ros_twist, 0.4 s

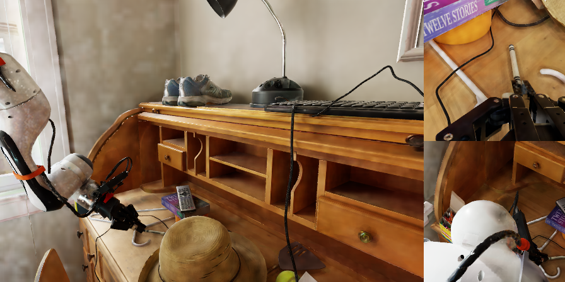R 676 -5 22, 45 -69 -56, -83 -55 1, 5. Camera 240 -654 469, 77 61 -20, 62 -79 -1

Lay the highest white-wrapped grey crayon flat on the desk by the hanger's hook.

twist: {linear: {x: 0.000, y: -0.001, z: 0.000}, angular: {x: 0.00, y: 0.00, z: 0.00}}
gripper: {position: 0.000}
